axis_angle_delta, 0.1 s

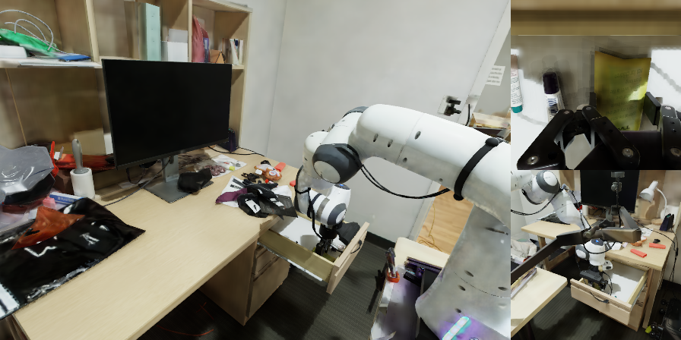R 370 -371 -197, 0 0 -100, 7 100 0, 58. Camera 178 585 590, 47 -78 -42, -83 -55 10

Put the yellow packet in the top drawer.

position: 0.0 0.1 0.2; rotation: 0.02 0.94 0.35 0.1; gripper: 7.2
